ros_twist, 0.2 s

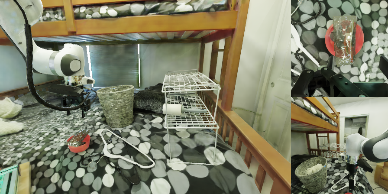R 338 270 204, -10 8 -99, -72 68 13, 78. Camera 226 -487 511, 57 77 -30, 80 -60 -1

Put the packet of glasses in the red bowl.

finished: true
